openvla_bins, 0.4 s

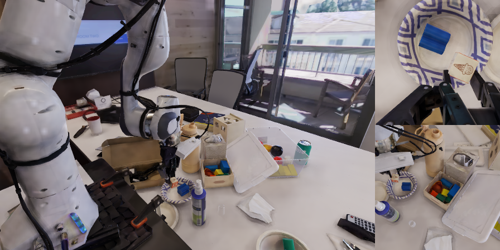R -69 220 803, 1 94 35, -48 31 -82, 32. Camera 632, -3 -90 -43

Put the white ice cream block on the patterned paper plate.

122 131 127 128 127 126 58
